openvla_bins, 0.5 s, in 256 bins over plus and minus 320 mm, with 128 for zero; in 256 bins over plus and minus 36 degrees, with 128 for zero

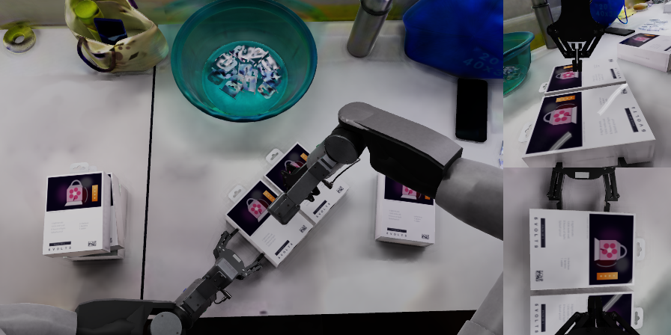R 81 54 957, -32 39 86, -71 -70 6, 0. L -11 175 994, 58 -52 62, 72 69 -9, 70. Camera 1021, 0 -32 -95

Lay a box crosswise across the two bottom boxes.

129 127 128 128 128 128 0 128 128 125 128 128 128 255
